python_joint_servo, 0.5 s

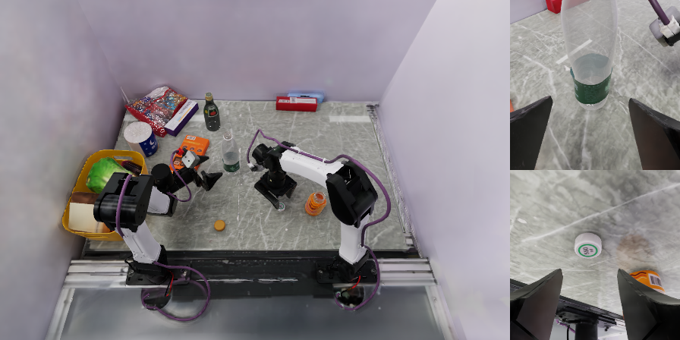R joints 41 111 80 -61 0 -4, 240 -101 52, -1 -1 -100, 70 -72 0, 60. L joints -6 100 21 77 46 1, 348 147 112, 62 -78 -1, -78 -62 1, 86. Camera -195 21 960, 53 -3 -85, -1 -100 2
right.servo_j([0.708, 1.930, 1.403, -1.062, -0.003, -0.062])
right.gripper.move(0.060)
left.servo_j([-0.104, 1.747, 0.368, 1.336, 0.798, 0.016])
left.gripper.move(0.086)

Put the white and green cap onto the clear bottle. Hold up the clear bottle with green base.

right.servo_j([0.711, 1.940, 1.354, -0.990, -0.010, -0.067])
right.gripper.move(0.052)
left.servo_j([-0.179, 1.843, 0.455, 1.344, 0.698, 0.011])
